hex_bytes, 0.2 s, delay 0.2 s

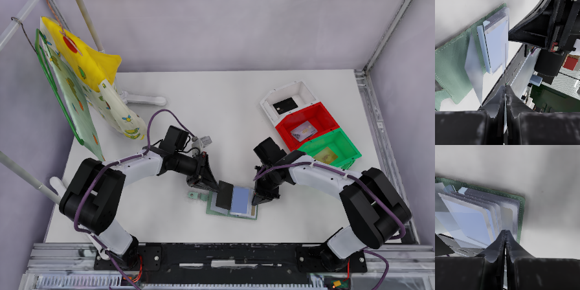R 91 947 309, -36 93 2, 92 36 -15, 0. L -32 891 335, 85 51 -13, 50 -86 -8, 0. Camera 972, -3 88 48, 100 3 0

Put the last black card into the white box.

800800800800800800FFF7FD7F880C800800800FFF
